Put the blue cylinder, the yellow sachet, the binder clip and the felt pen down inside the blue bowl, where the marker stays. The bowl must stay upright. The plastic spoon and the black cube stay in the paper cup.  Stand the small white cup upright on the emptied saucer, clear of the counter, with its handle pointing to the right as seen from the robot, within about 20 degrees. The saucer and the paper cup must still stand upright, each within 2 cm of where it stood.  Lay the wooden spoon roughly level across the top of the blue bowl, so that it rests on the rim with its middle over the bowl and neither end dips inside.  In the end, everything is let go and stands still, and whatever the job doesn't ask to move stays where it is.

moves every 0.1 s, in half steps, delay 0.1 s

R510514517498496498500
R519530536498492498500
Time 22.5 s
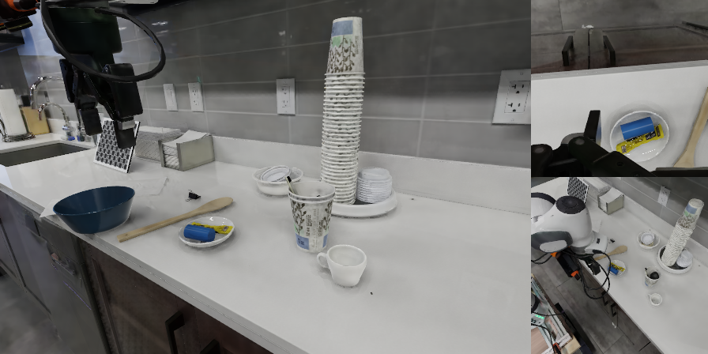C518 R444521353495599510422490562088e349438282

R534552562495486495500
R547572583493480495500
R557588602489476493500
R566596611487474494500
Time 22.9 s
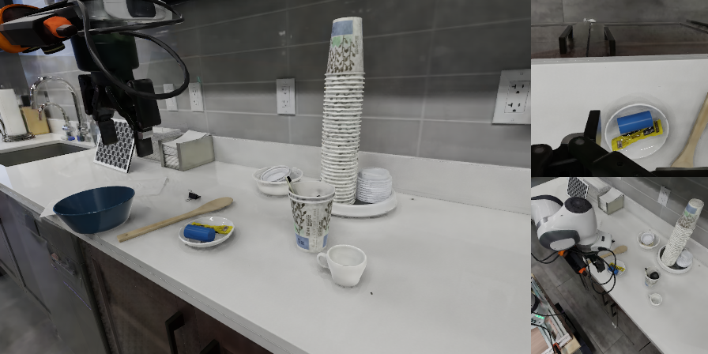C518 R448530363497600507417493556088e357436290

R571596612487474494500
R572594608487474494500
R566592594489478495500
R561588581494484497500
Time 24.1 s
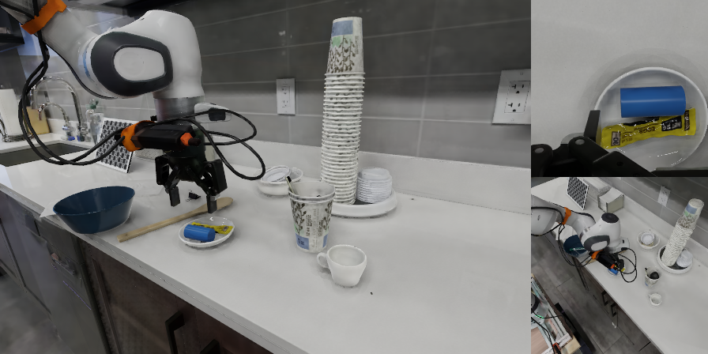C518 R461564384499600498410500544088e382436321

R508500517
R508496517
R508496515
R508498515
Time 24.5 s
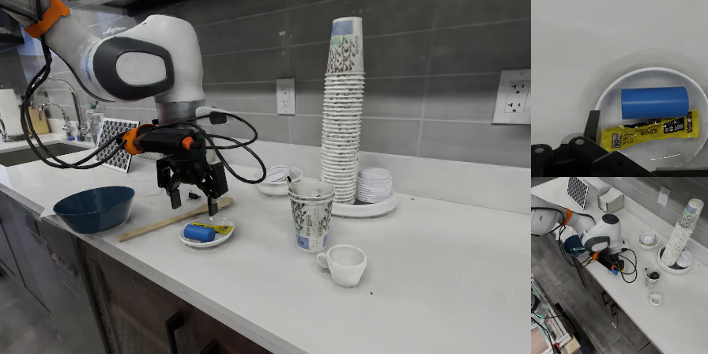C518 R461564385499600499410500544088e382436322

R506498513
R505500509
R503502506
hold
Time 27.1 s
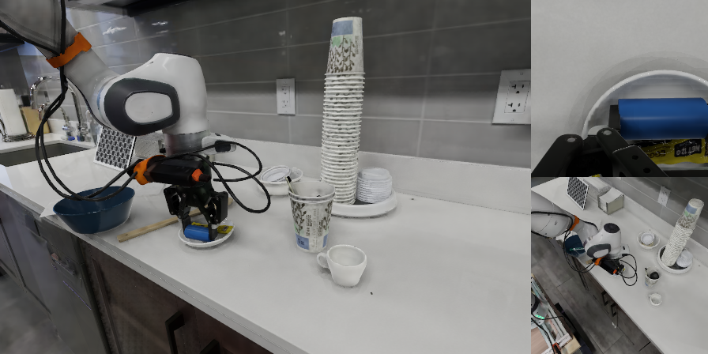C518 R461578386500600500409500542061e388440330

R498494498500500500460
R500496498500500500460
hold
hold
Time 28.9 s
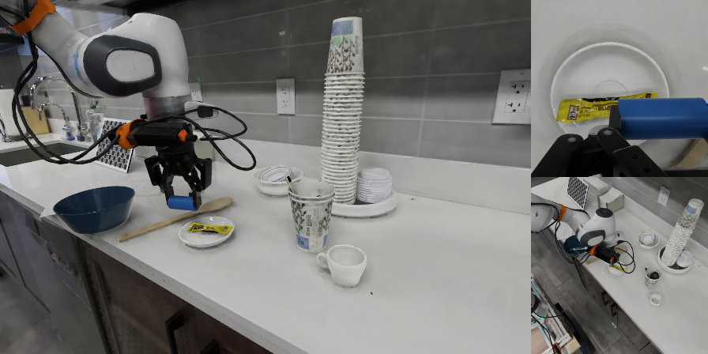C518 R450558395500600502404499526061e378435319

R354464559496456499490
R354482559496456499490
R364492555496458499490
R374494552496460499490
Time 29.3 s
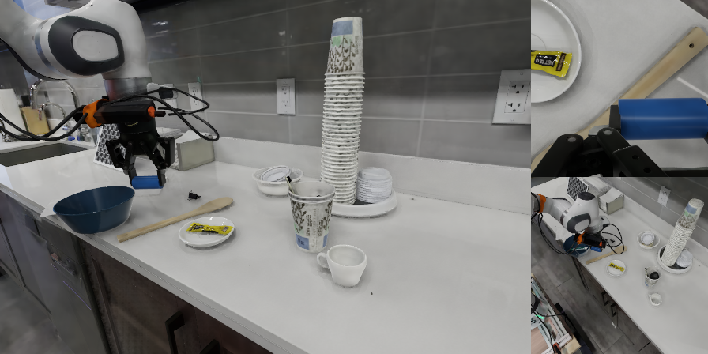C518 R427553406500600502400500504061e371433315

R387494548496464500490
R395492545496468500490
R407492542496470500490
R410492542496472500490
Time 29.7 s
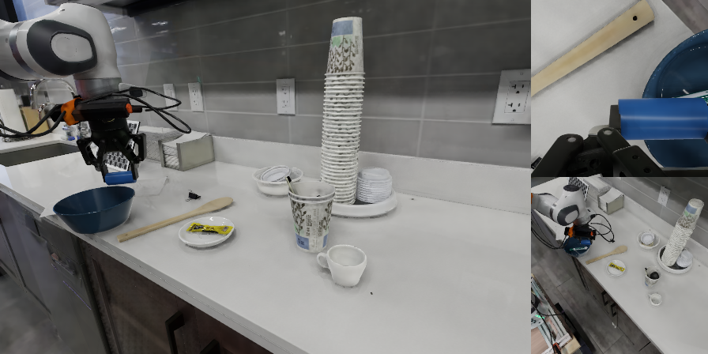C518 R410553414500600501401501486061e368433314

R420492538498476500490
R428490537498478502490
R440490536498482502490
R448490535496484502490
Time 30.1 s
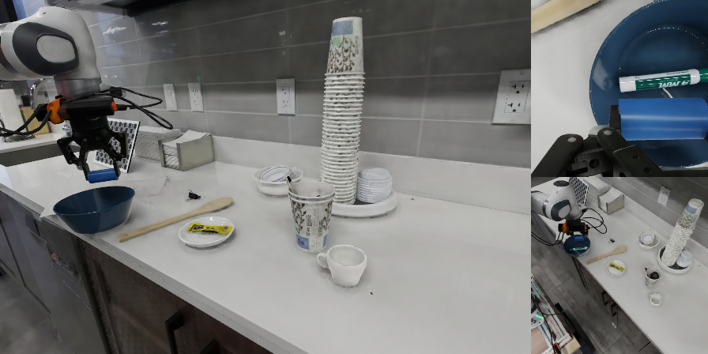C518 R398552418501600501404502474061e367433315

R455492530496486502490
R461494529497488504490
R473498524497494504490
R484500518497496504490
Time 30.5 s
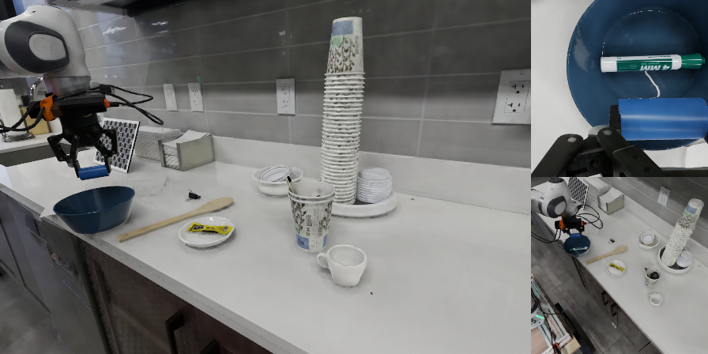C518 R393551421502600502405502468061e366433315

R490502515497498504490
R492502513497500504490
R492502513497500504490
R492502513
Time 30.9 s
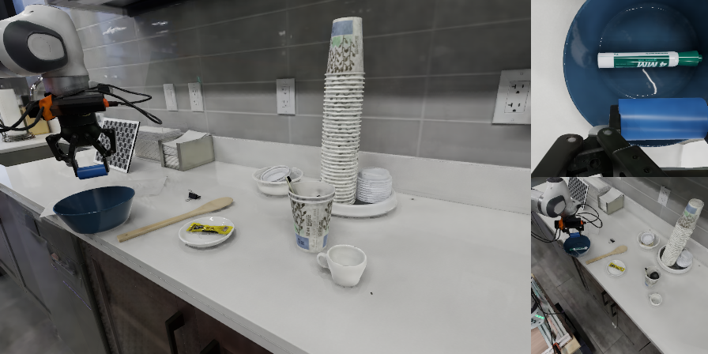C518 R392551421501600502406502467061e366433316

R494502513
R497502510
R501502506
hold
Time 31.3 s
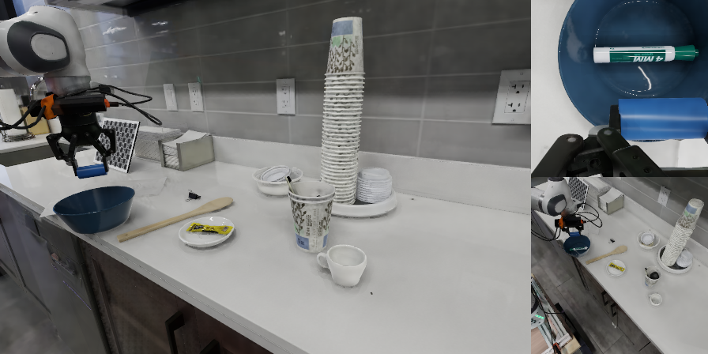C518 R391551423500600500406500467061e367433317

hold
hold
hold
hold
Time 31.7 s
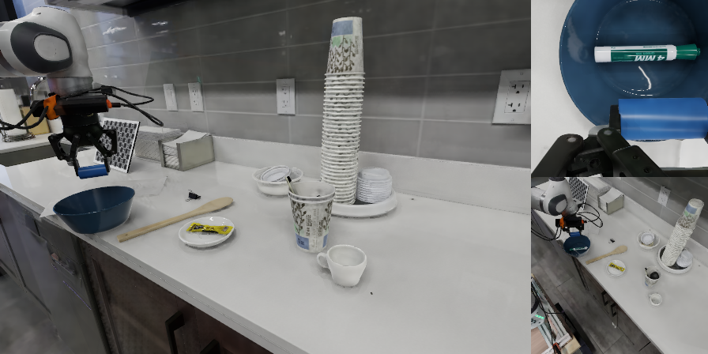C518 R392551423499600500406499467061e367434318

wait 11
R500502496
R500502496
R498524498
R496542499
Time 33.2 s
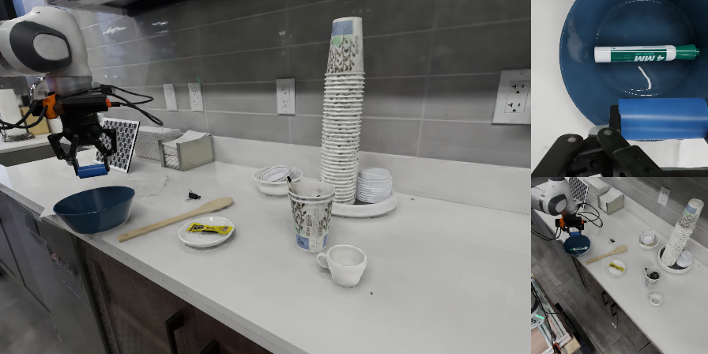C518 R391552422499600500406499467061e367434318

R496570502500498500490
R497590510
R498600514
R500602518
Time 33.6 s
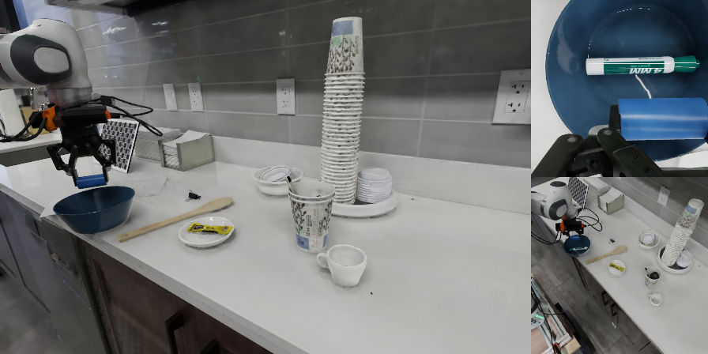C518 R390560420499600499406498467061e368434321

R502590520
R502580520
R504566520
R504556518
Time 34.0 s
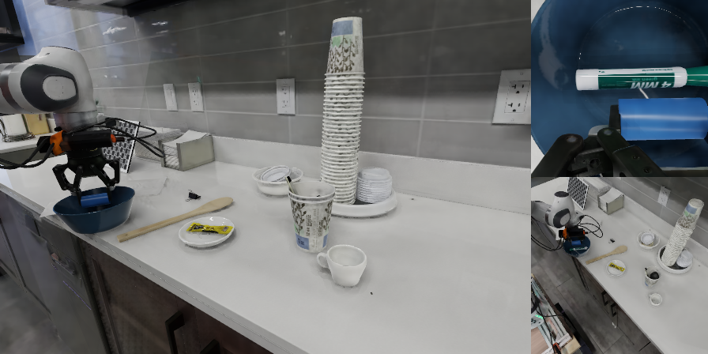C518 R390572421498600498406498467061e370436328

R506540517503498496490
R506526517503498496490
R506516517503498496514
R506512515503498496507
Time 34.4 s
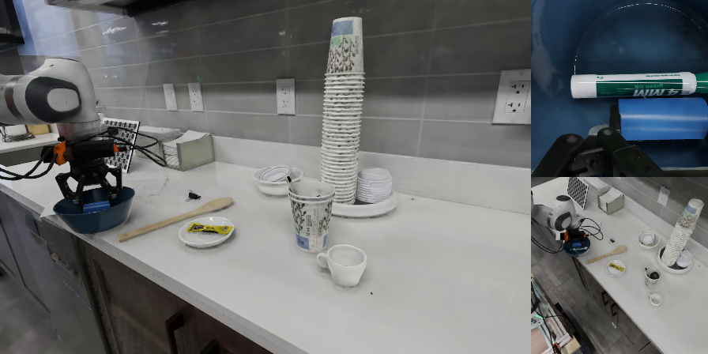C518 R390575421498600498406497466061e371437331

R506512515503498496507
R506512517503498496500
R504512514
R501510510
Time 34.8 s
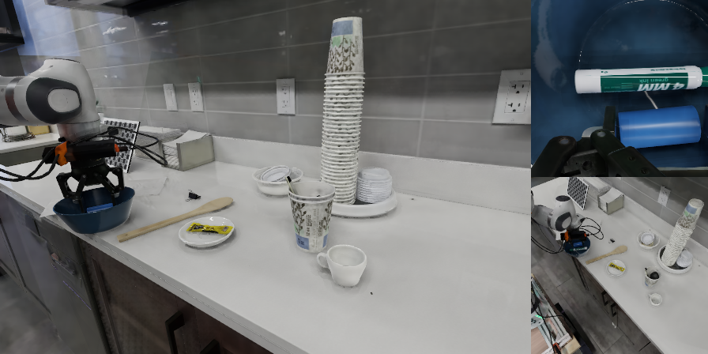C518 R391576422500600500406499465067e371437332

R501506508
R501502506
R499498506
R499496504
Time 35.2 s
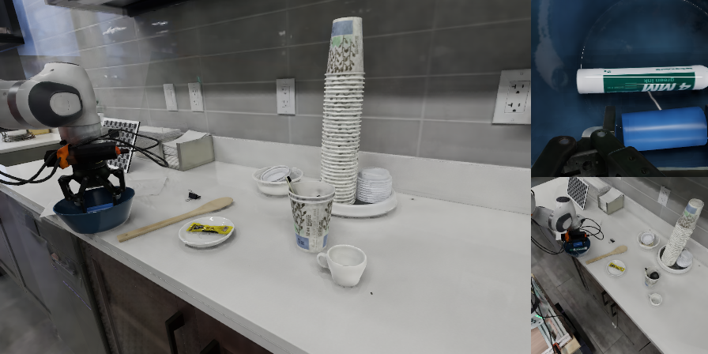C518 R391577423500600500406500465067e371437333

R498496502
hold
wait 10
R509480495
R517462492
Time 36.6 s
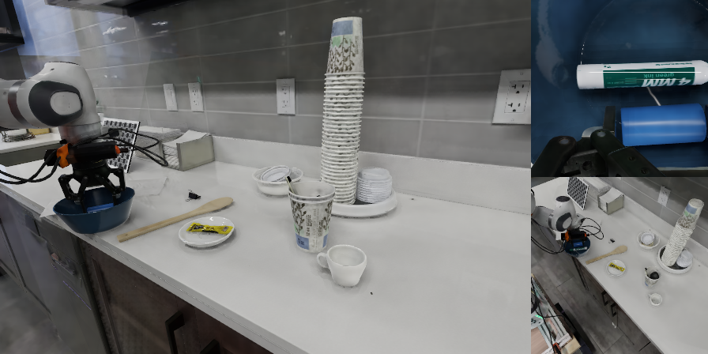C518 R391576423500600499406500466067e371437332

R534432486500488500500
R548410480502474500500
R576398466502458500500
R599396455502446502500
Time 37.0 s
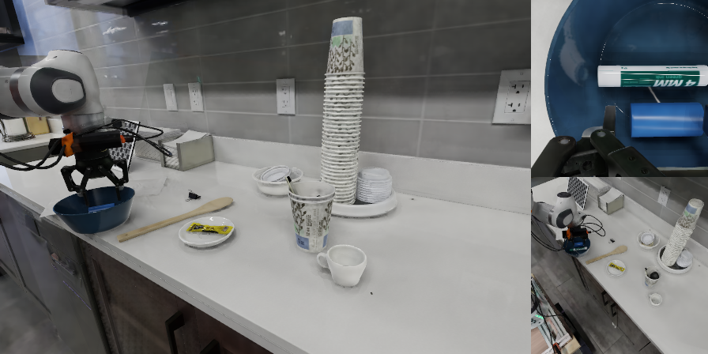C518 R397567422501600499409500458067e371436328

R626422444502438502492
R641450438502434502492
R647480435502432502487
R645500437502432502493
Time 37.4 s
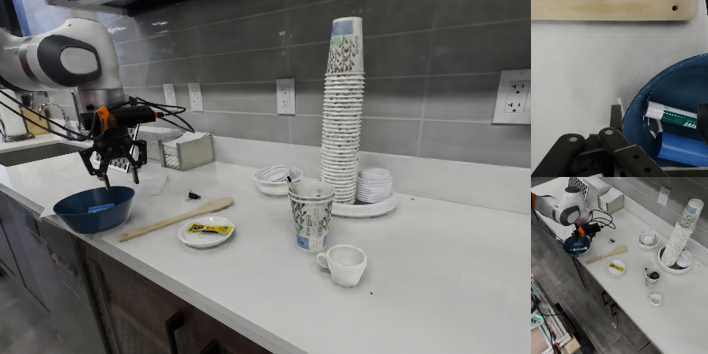C518 R417558413501600499426500433057e372434320

R638508442500434502489
R633512451500436502495
R624516460500440502489
R619518467500442500494
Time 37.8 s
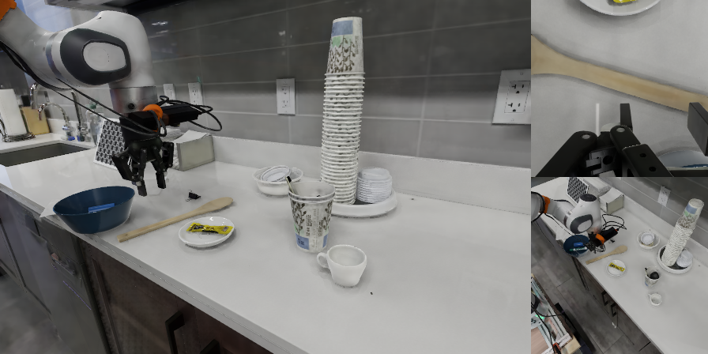C518 R438558403500600499450500413046e375435320

R607520472500454502494
R600522475502466502500
R590524481502478502500
R581526484504488501500
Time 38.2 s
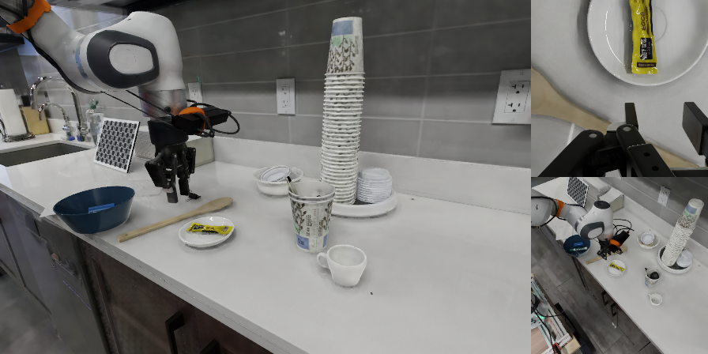C518 R453561397500600498467498406040e380436324

R569526491504492501500
R562524494506494501500
R552522499506496501500
R545522502506496499500
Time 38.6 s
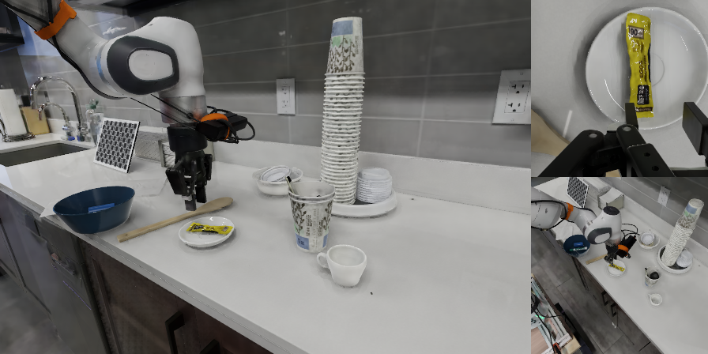C518 R461564393500600497468497405040e384438327

R533516508508496499500
R524512511508496499500
R516506512508496499500
R514504512508496499500
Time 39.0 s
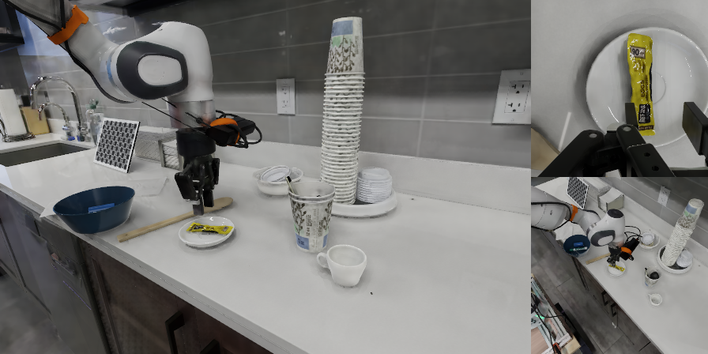C518 R464565393499600496468496405040e386439329

R512502513508496499500
R511504511508498499500
R511504507506498499500
R507504505
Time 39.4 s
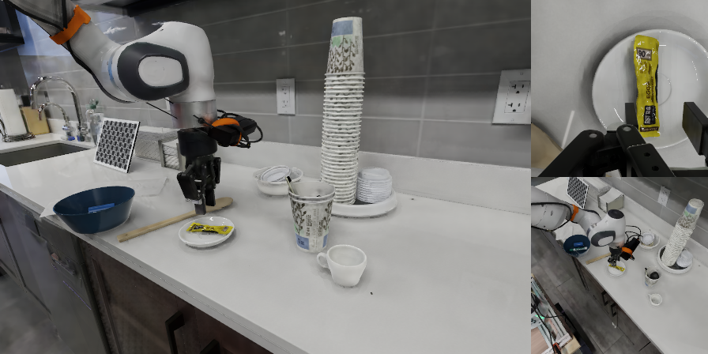C518 R465565394500600499469499405040e386439329

R502502504
R499500504
R499500504
R498498502
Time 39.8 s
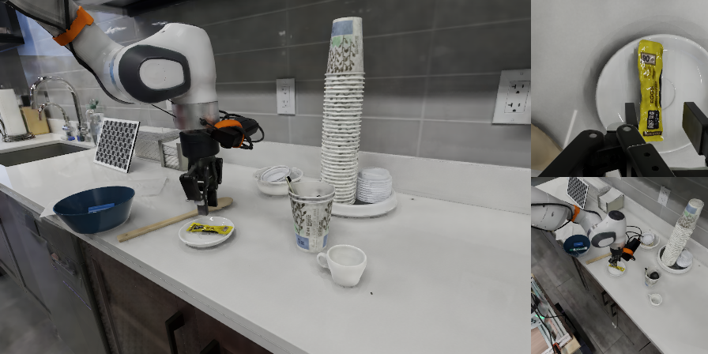C518 R466566394500600500470500405040e387439329

hold
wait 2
R500514498500498500500
R498530498500494500500
R498544498500492500500
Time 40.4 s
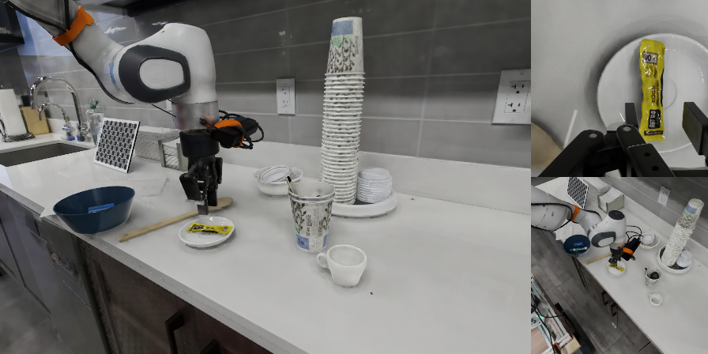C518 R466567395500600500471500404040e387440331

R498556496500492500500
R495556495
R495552495
R493542495
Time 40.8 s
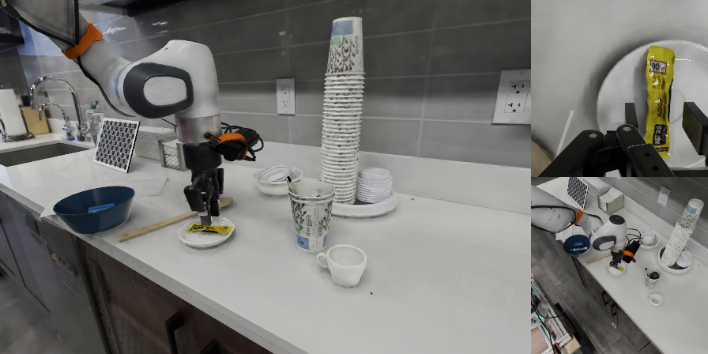C518 R466574394500600500474500404040e389441334

R494532497
R492520497
R492510497
R492504497
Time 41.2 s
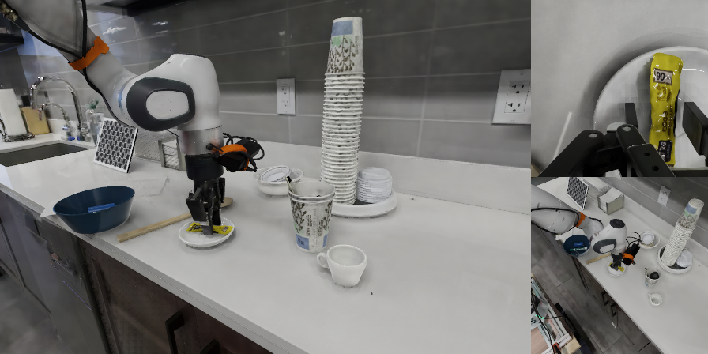C518 R467578394500600499474499404040e391443336

R490502497
R490502497
R490502497
R492500497500500502460
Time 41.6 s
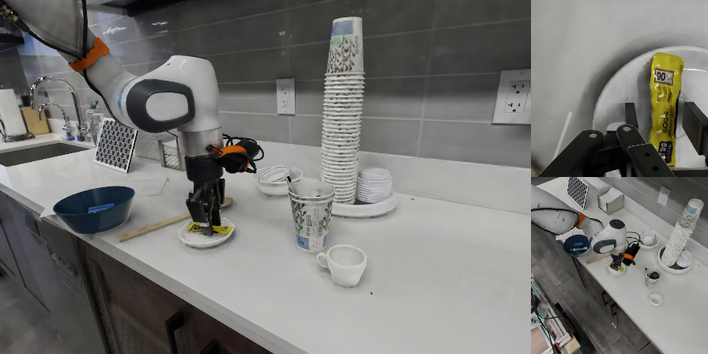C518 R466579394500600499474500403040e391443336

R496498497500500502460
R498494498500500500463
R498494498500500500474
R498494498500500500483
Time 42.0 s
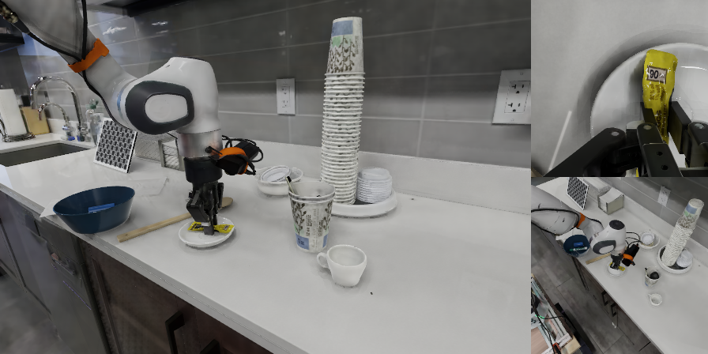C518 R466579394500600500474500403011e391443336

R498494498500500500489
R498496498500500500489
R498498498500500500489
hold
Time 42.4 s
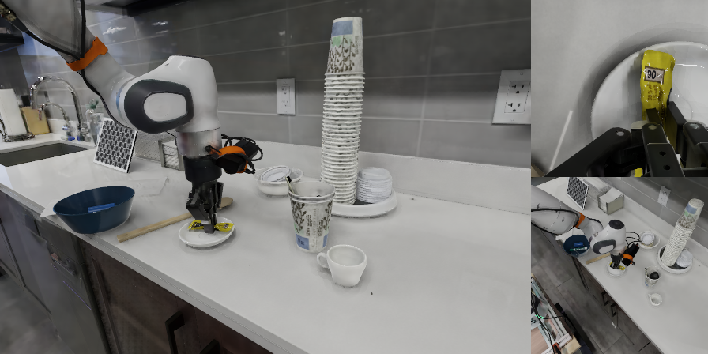C518 R465578394500600500474500403011e391442335

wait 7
R484488504
R467474508
R439456514500492500490
R415442517498482500490
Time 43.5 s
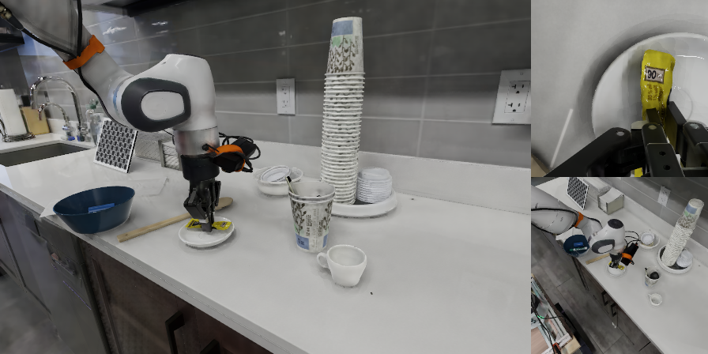C518 R463576396500600501476501403011e388441333

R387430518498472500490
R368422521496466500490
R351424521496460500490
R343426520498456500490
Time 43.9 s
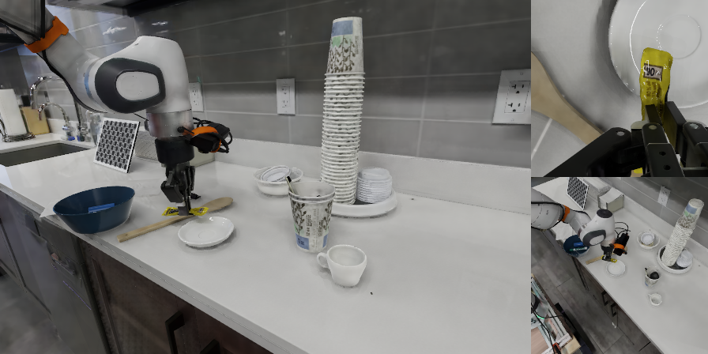C518 R446567401500600501493501400001e380437325

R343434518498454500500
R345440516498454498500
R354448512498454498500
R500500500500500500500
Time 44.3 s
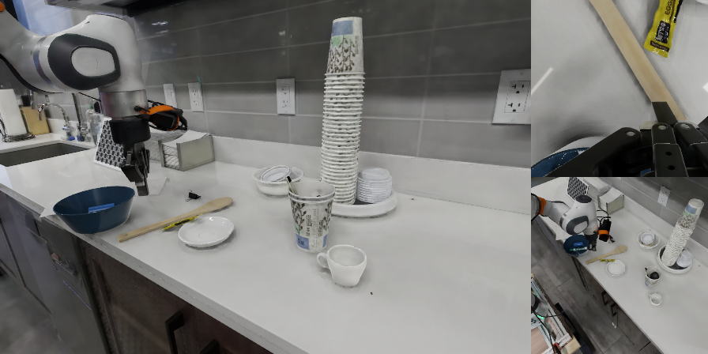C518 R420557407500600502518502402000e372434316

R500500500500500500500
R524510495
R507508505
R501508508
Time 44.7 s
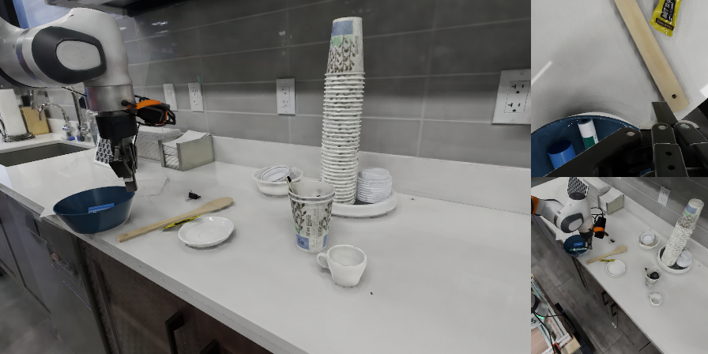C518 R422556406500600502516502401000e370433314

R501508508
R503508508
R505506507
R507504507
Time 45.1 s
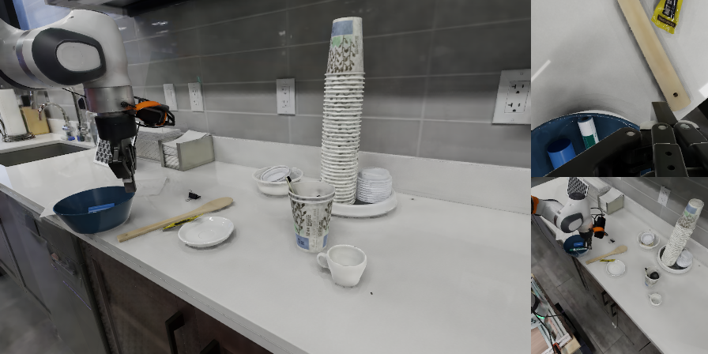C518 R421557406500600501517501401000e370433314

R509500507
R509498505
R504498503
hold
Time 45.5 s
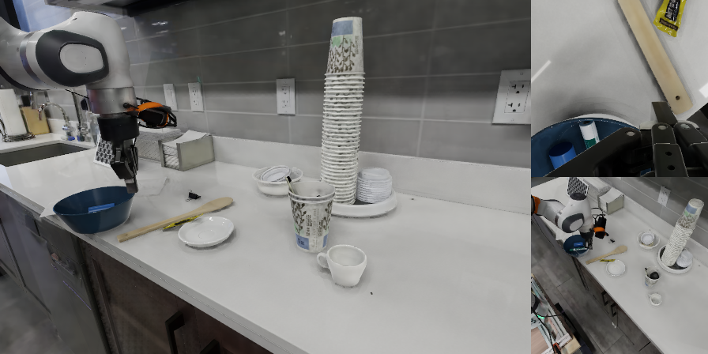C518 R422558407500600501516501401000e371433315

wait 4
R514486498
R526474497
R550492494498510486517
R565512490497520472517
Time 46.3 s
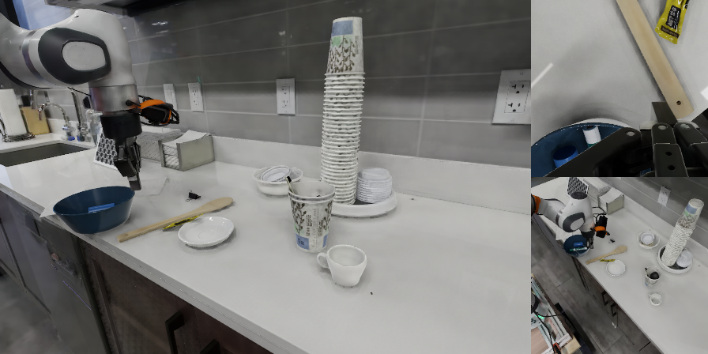C518 R425556407502600502516502401003e371434316

R569538487497530460531
R563556492500534452522
R549564492501528464517
R539562493503520477508
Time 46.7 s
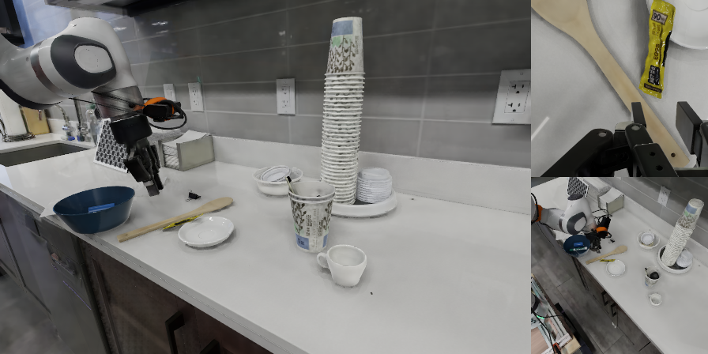C518 R437561406525597498502498400036e373434319

R535550494505512491500
R538540495503508496500
R534530496502506498500
R532524498
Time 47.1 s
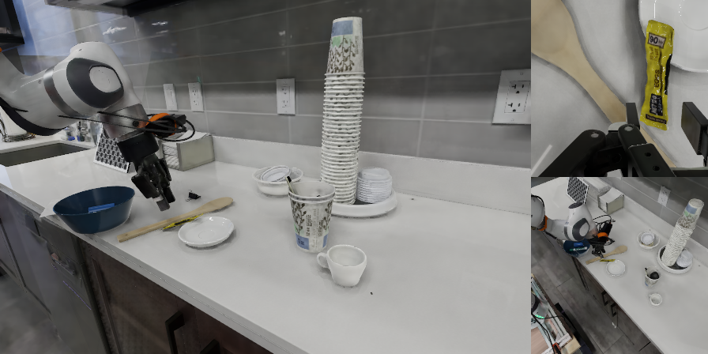C518 R442569405529596498498498400038e377436325

R522516501
R516508502
R510504501
R506500501
